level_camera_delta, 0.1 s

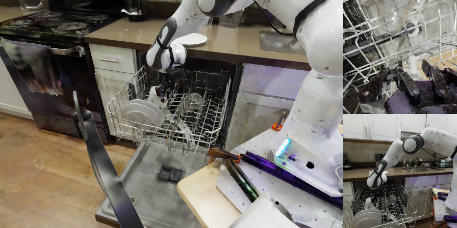R -30 634 972, -1 100 -7, -62 -6 -78, 44. Camera 387, 0 61 80, 100 0 0

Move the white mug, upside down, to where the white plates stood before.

R496498500500500500494
